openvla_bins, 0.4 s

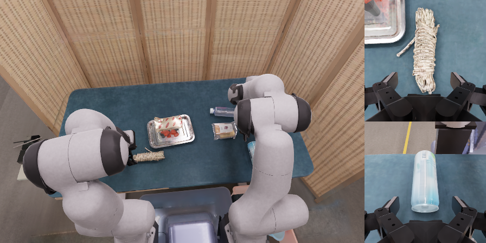R 381 96 1193, 7 98 21, -100 8 -3, 85. L -242 171 1159, 35 46 82, 16 83 -53, 85. Camera 1130, -1 -54 -84

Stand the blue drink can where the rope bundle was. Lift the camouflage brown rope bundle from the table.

131 164 136 128 128 128 255 139 142 151 128 128 128 255
